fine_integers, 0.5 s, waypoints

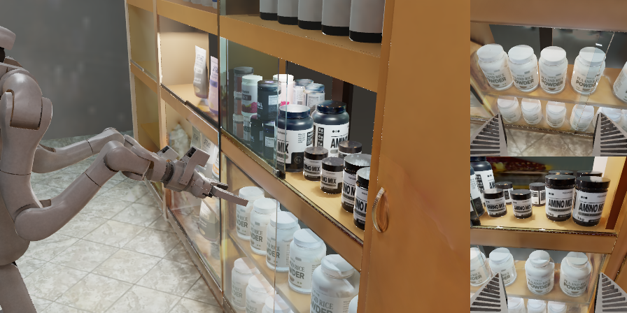R 428 -292 130, 88 -3 -47, -4 -100 0, 119. L 514 223 -68, 74 0 -67, 0 -100 0, 119. Base. Camera -332 -1619 813, 47 81 -34, 87 -50 0
42779,-29214,12954,26778,-496,16039,11874,51441,22327,-6839,28697,87,12729,11912,0,0,0

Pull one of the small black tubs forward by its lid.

42805,-29212,12967,26771,-494,16044,11873,51434,22327,-6810,28694,87,12736,11912,2515,-78,266
